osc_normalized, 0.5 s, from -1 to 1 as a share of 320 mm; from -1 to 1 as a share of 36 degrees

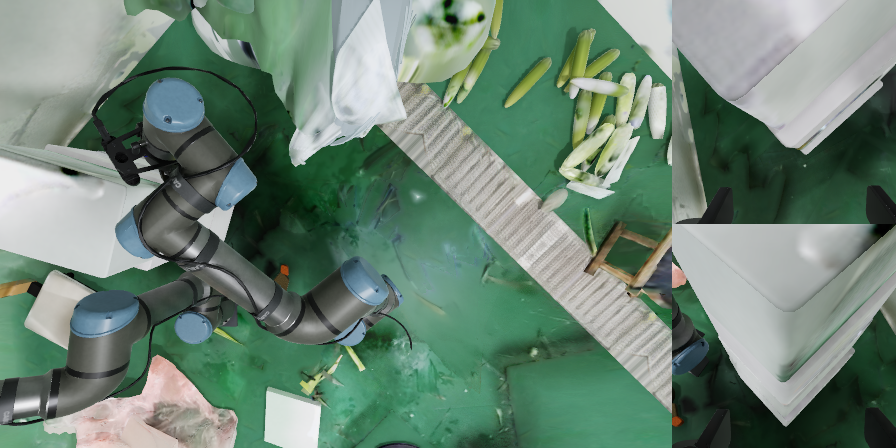R 488 168 813, -26 52 -81, 87 48 4, 87. L 291 635 809, 25 -23 -94, -84 -53 -10, 87. Camera 452 -213 1565, -10 0 -99, 1 -100 0

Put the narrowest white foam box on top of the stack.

[0.002, -0.005, 0.000, 0.000, 0.000, 0.000, -1.00, -0.004, 0.004, -0.002, 0.000, 0.000, 0.000, -1.00]
